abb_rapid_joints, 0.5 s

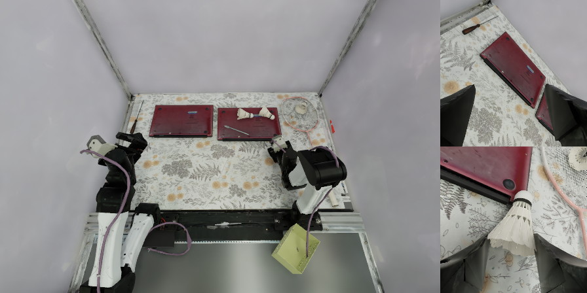R joints 9 101 12 71 8 -26, 352 -280 39, 95 4 -31, 18 -88 45, 53. L joints -4 28 49 -36 -26 -45, 220 344 314, 90 38 -22, 43 -66 61, 87. Camera -185 6 982, 50 2 -86, 0 -100 -2
T_ROB_R: MoveAbsJ [9.4,101.4,11.6,70.7,7.5,-25.7], vmax, fine, tool0;
T_ROB_R: g_MoveTo 52.9;
T_ROB_L: MoveAbsJ [-4.0,27.6,48.8,-35.7,-25.8,-45.3], vmax, fine, tool0;
T_ROB_L: g_MoveTo 87.0;

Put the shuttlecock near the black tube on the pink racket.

T_ROB_R: MoveAbsJ [9.5,92.2,12.7,60.1,7.6,-25.6], vmax, fine, tool0;
T_ROB_R: g_MoveTo 46.8;
